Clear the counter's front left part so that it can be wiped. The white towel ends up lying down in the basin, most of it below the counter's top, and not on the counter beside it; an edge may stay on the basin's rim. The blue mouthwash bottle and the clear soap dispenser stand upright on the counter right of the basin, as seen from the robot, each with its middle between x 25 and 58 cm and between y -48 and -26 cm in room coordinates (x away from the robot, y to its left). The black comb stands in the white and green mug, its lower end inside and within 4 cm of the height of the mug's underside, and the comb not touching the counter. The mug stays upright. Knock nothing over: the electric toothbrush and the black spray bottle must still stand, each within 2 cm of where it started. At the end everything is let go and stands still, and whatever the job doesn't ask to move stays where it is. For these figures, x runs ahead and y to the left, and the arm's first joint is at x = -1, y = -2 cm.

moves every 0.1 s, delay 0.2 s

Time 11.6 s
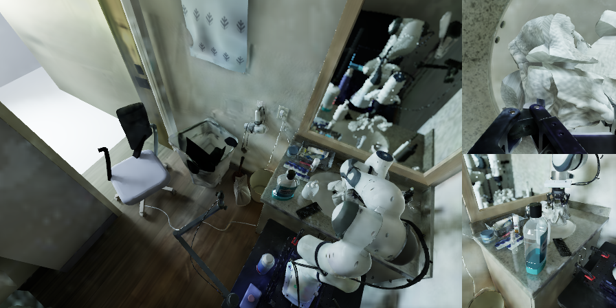C554 R666780378501600498509502600055e601663292

R494539505
R494545503
R494535501
R495537500
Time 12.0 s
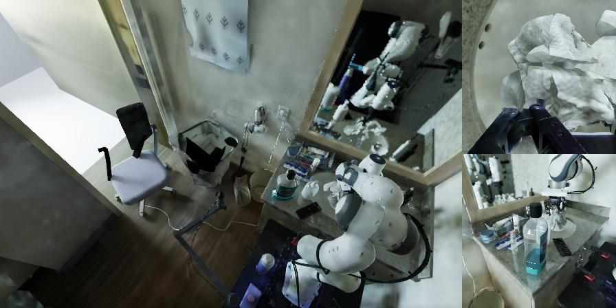C554 R665791382500600499507501600055e606664299

R496539500
R496544499
R497536498
R497538498
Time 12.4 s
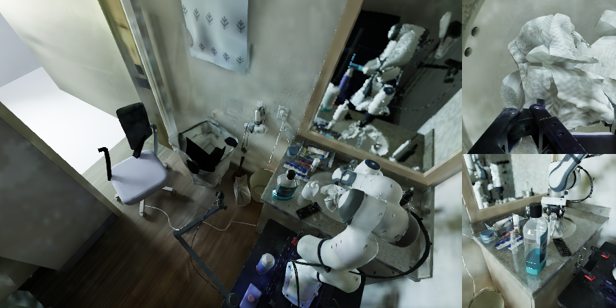C554 R664802382499600499507501600055e611666304

R498540498
R499539498
R499535496
R499528496
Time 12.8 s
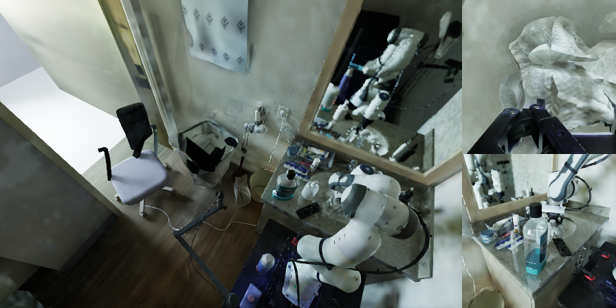C554 R664813383499600499507501600055e616670310

R500523496
R500519497
R500513497500502499523
R500509497500502499523
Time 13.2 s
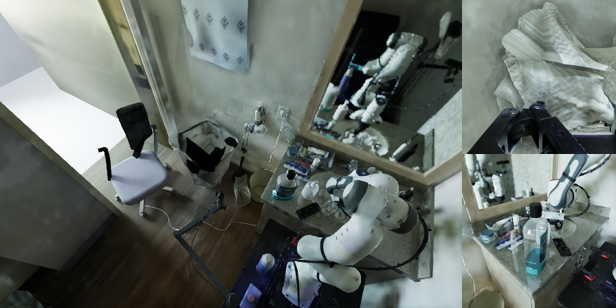C554 R663822382499600500507500600055e621673315

R500504497500502499523
R501502497500502499515
R501501497500502499506
R501501497
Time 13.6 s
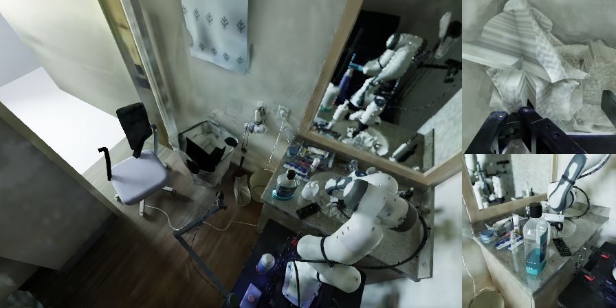C554 R663825383499600500507500600075e622674317

R500501497
R499501497
R498501498
R497501498
